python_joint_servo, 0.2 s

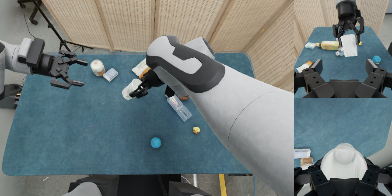R joints 22 6 0 -128 57 126 48, 462 73 238, -14 68 -72, -91 20 36, 62. L joints 3 3 26 -127 -56 88 90, 469 266 321, 7 -90 -42, -100 -8 0, 78. Camera 188 1 843, 37 3 -93, 10 -100 1
right.servo_j([0.382, 0.102, 0.003, -2.235, 0.996, 2.206, 0.834])
right.gripper.move(0.062)
left.servo_j([0.060, 0.046, 0.447, -2.213, -0.985, 1.542, 1.575])
left.gripper.move(0.078)

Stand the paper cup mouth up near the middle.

right.servo_j([0.430, 0.146, 0.021, -2.226, 0.830, 2.311, 0.914])
left.servo_j([0.065, 0.058, 0.451, -2.200, -0.981, 1.527, 1.583])
